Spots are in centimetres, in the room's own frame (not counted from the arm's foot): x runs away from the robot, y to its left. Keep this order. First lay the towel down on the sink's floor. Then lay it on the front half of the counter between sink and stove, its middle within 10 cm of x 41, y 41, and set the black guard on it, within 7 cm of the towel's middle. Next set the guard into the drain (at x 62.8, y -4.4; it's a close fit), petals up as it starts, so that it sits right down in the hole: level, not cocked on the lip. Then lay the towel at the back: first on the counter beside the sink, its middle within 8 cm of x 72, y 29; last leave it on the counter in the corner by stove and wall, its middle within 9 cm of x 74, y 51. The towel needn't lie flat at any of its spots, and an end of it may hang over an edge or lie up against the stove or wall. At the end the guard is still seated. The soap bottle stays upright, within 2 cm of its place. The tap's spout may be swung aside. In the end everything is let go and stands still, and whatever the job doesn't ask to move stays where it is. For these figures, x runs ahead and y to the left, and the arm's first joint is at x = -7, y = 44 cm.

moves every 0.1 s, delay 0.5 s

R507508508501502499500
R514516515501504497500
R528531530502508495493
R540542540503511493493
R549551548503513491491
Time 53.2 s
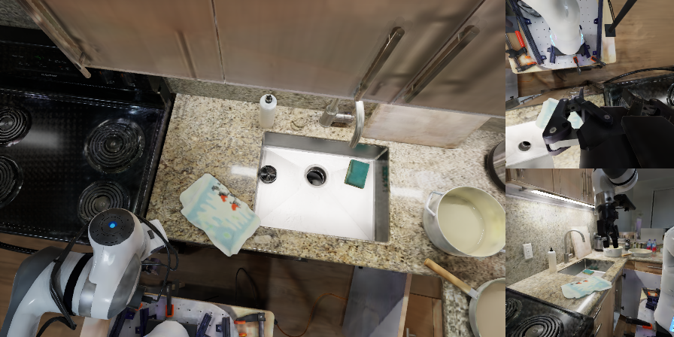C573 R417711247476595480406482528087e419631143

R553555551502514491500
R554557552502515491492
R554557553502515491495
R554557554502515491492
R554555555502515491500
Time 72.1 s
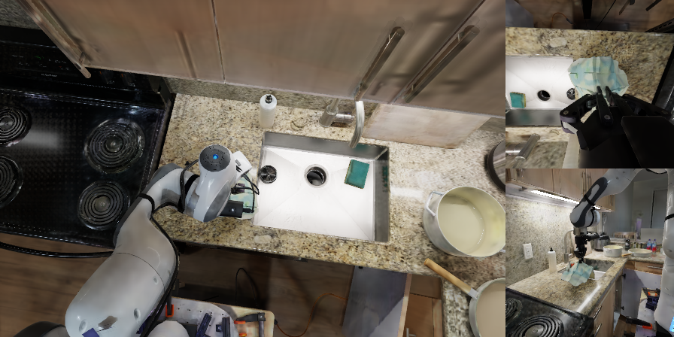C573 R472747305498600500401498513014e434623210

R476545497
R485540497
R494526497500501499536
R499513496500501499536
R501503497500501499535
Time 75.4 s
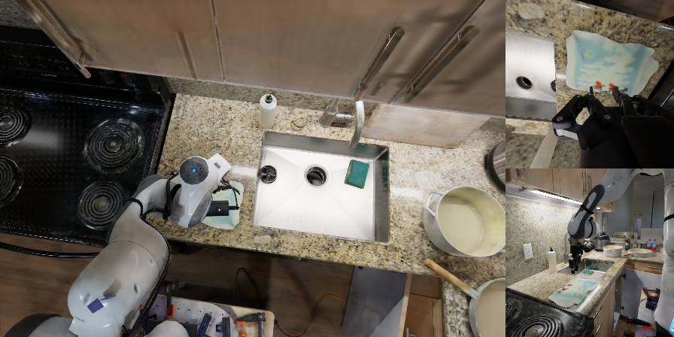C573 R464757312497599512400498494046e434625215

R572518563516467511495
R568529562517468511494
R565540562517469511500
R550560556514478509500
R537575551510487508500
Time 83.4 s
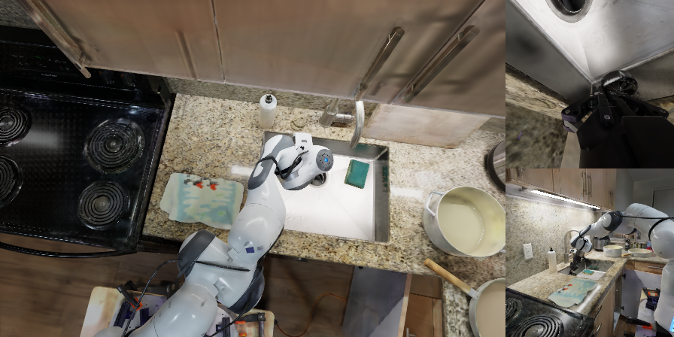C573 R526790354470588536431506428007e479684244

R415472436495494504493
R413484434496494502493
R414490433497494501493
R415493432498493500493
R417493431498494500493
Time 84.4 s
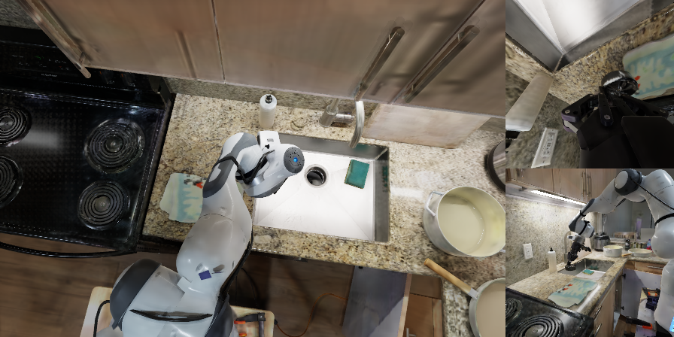C573 R489758338463587531438501422007e461642229

R453529448498496498493
R474537459498498498493
R488540468
R495535477
R497532483
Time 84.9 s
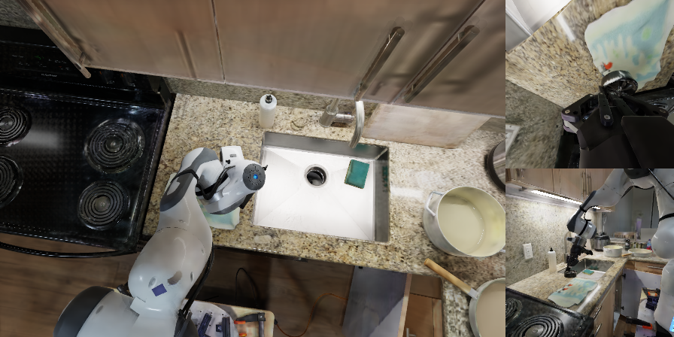C573 R460758324460587528443500418007e449631221

R496521486
R496511487
R496503489
R496498490
R496498490500498500527
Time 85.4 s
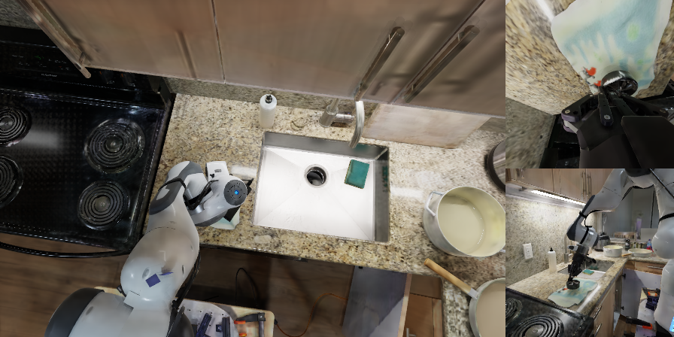C573 R452769316461588527444500417007e446630221

R496498490500498500527
R496498490500499500527
R496499490500499500523
R498498490499499500514
R499498491
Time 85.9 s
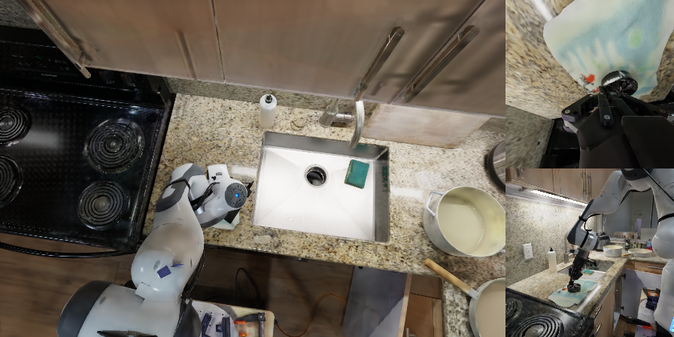C573 R452775315461588526444500417007e449633224

R500498493
R500498496
R501498499
R501498501
hold
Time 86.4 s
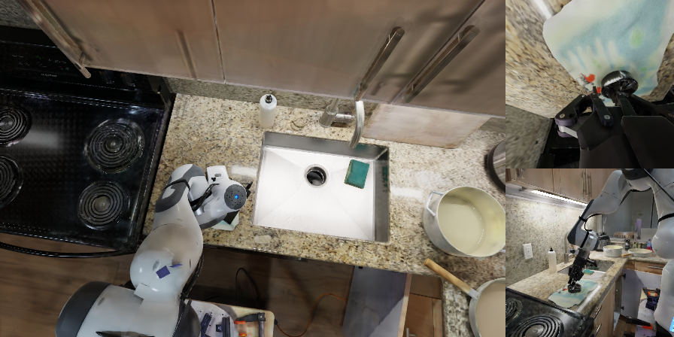C573 R451775314461588526445500416034e449633224

hold
hold
R500494501
R500488501
R500479501
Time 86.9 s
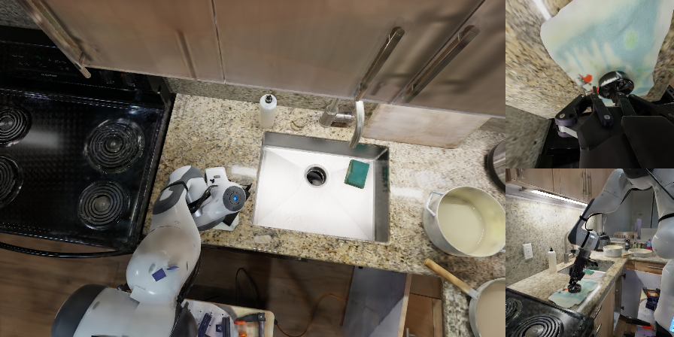C573 R451774313461589526445500416034e448632223

R501473501
R501478501
R500486500
R500494498
R500500497
R500502497
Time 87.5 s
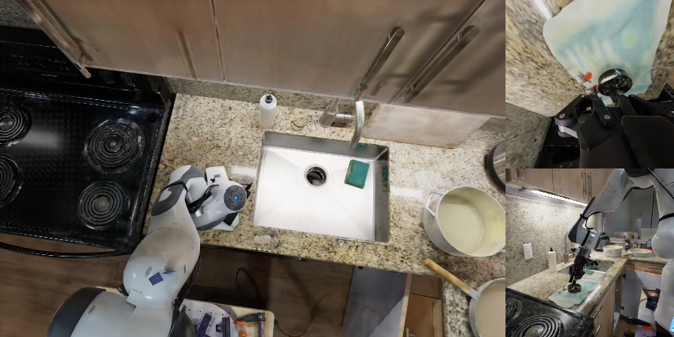C573 R451771313460588526446500416034e447631221

R500502498
hold
hold
hold
hold
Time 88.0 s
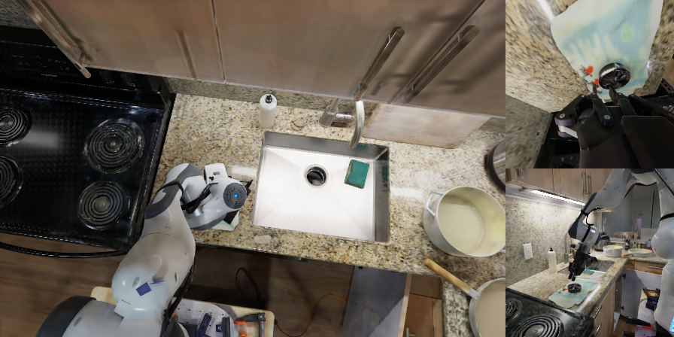C573 R451766313460588526446501416034e444628219

R500507502
R500515503
R500522504
R500529507
R502525508
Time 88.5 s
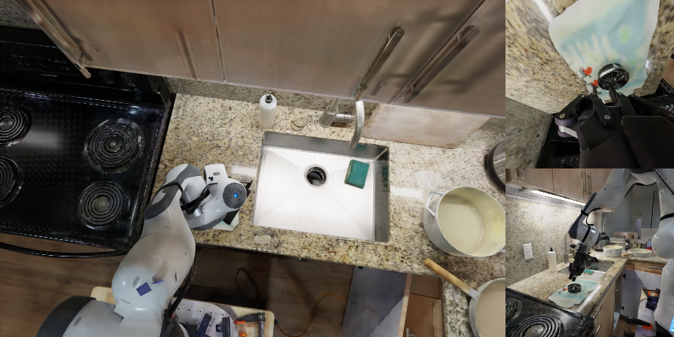C573 R451767313461588525445500416034e444629219

R502519510
R502512511503499499500
R503508512503499498500
R503506512503499498466
R501506510503500499466
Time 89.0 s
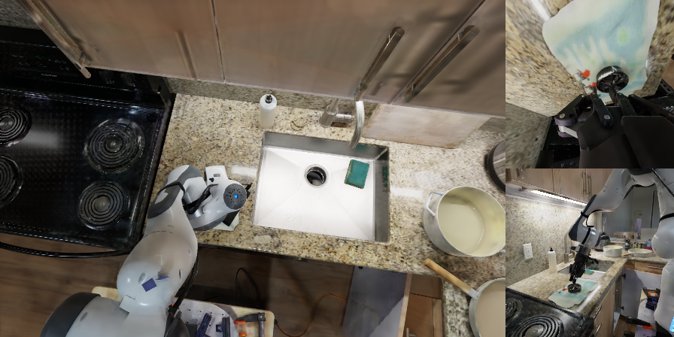C573 R451769312460588524445498416034e445629220

R500505507502500500469
R500503504501500500480
R500501502501500501490
R499500501500501501494
R499500500500501501494
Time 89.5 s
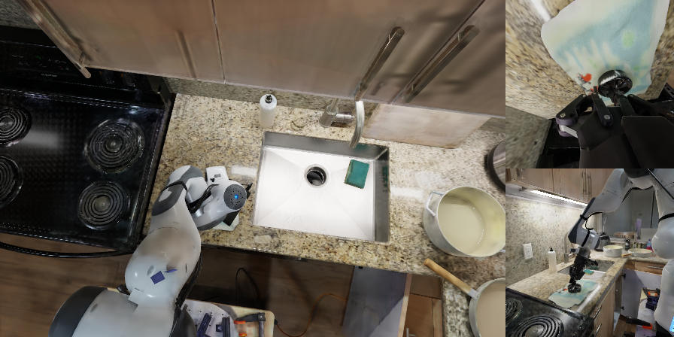C573 R451773313461589524445499416025e448631222

R499500499500500500494
hold
hold
hold
hold
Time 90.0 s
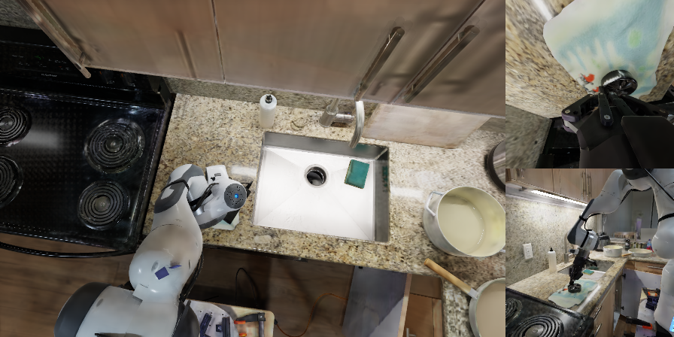C573 R451774314461588526445500416006e448632223

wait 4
R504486500
R509473501
R523461503500506500494
R535451504499511501494
R546456503498520501494
R552465503498526502494
R555477502498530502494
R557486505498533502494
R561491507499535502494
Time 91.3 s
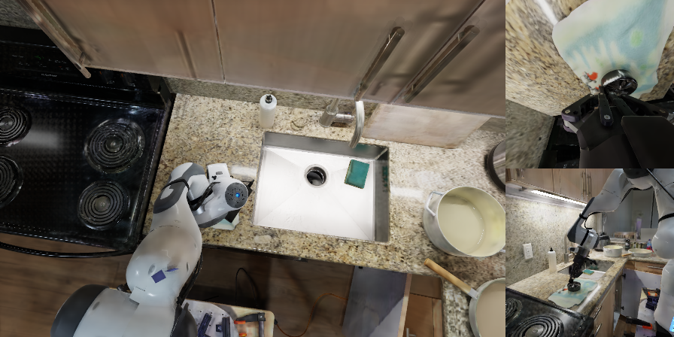C573 R454770316462588528443502418006e448631222

R562494510499536502494
R564498512500536502494
R567501513500536502494
R571505514500535502494
R576508516500535502494
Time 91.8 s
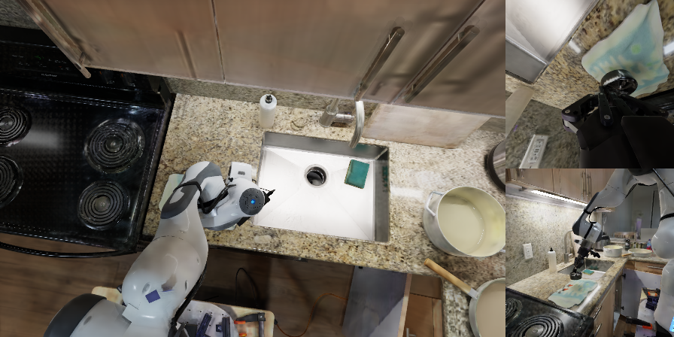C573 R472762318471588537423501437006e446629218

R579511517501534502494
R580514518501533501494
R581516518500532501494
R581517518500532501494
R582517519500532501494
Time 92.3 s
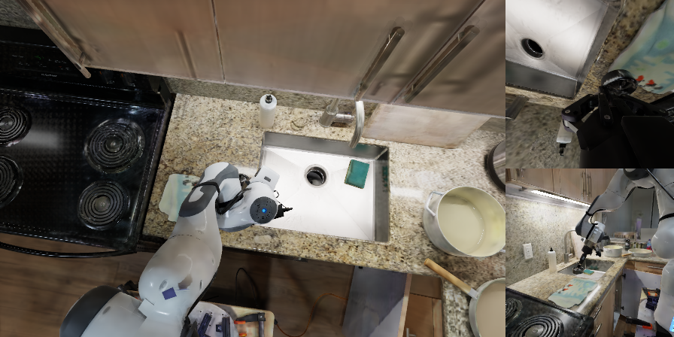C573 R498762320492589546402501479006e451632220

R582517519500531500494
R583518519500531500494
R584519519500532499494
R581522519501533499494
R577526519500534499494
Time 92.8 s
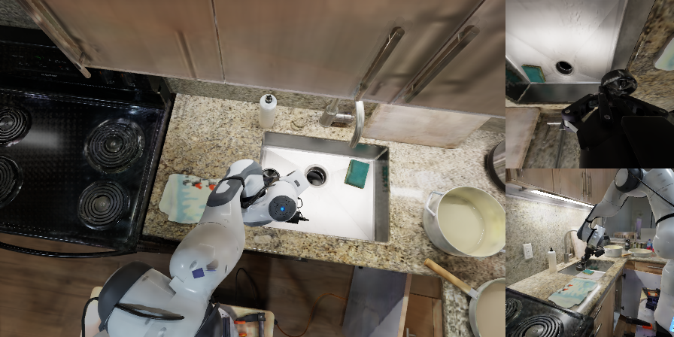C573 R523766322508588546401500516006e458639228

R570536521500526500494
R565544523500517500494
R555557524500509500494
R548567522500505501494
R538568519500503501494
